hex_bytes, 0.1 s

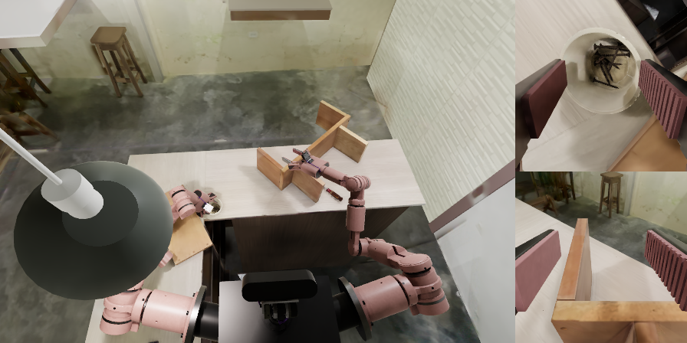R 131 1011 742, -64 35 68, 72 0 69, 61. L -229 1174 563, 20 94 27, -55 34 -76, 54. Camera 1260, -1 84 54, 100 1 0

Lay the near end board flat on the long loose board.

7F57FE7F97FC7F48013BE800800800800800800530
